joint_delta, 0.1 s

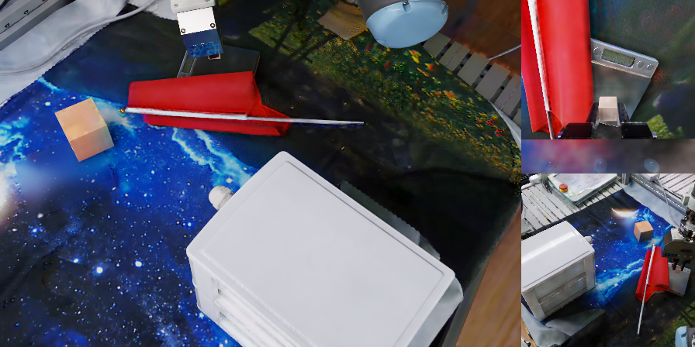R joints -39 -104 124 -100 -89 8, 311 -96 67, -12 13 -98, -74 -68 0, 19. Camera 775 327 754, -41 -28 -87, -61 79 4

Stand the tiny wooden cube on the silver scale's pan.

R495480526495499497486
